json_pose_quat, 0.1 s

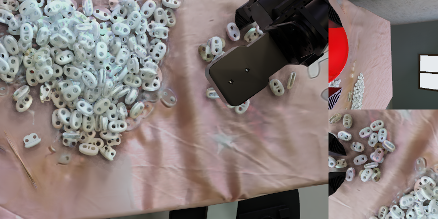R 498 -350 13, 1 0 -100, 88 48 1, 27. L 480 223 242, 95 -15 -26, -16 -99 1, 94. Camera 439 -60 858, -2 -19 -98, -14 -97 19
{"right": {"position": [0.498, -0.350, 0.013], "rotation": [0.002, 0.511, 0.860, 0.003], "gripper": 0.027}, "left": {"position": [0.480, 0.223, 0.242], "rotation": [0.052, 0.791, -0.059, 0.607], "gripper": 0.094}}

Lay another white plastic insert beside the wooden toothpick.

{"right": {"position": [0.495, -0.342, 0.012], "rotation": [0.002, 0.508, 0.862, 0.003], "gripper": 0.018}}
